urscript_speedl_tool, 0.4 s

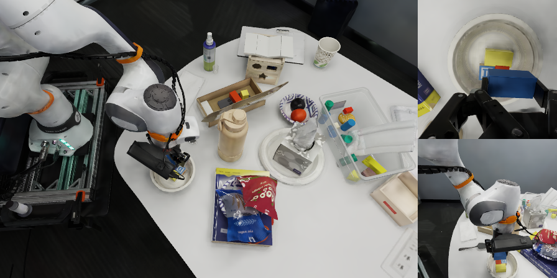R -127 809 351, -7 100 0, -84 -6 54, 60. Camera 918, 0 88 47, 100 0 0

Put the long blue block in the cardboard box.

speedl(in_tool([-0.101, 0.048, -0.024, 0.02, -0.03, 0.16]), a=5)
rq_move(157)
